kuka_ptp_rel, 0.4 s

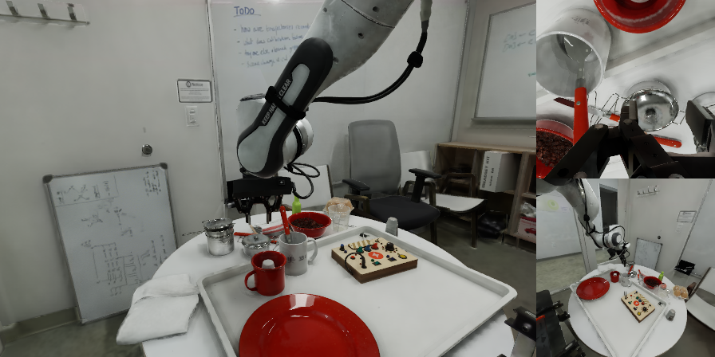R joints 25 58 -10 -83 -5 151 49, 738 192 157, 24 -11 -96, 41 91 0, 45. Camera 122 488 450, 85 -46 -25, -48 -88 -4

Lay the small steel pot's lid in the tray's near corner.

PTP_REL {A1 1.95, A2 6.69, A3 -5.20, A4 7.63, A5 -1.71, A6 3.33, A7 4.29}
GRIP(44.6)
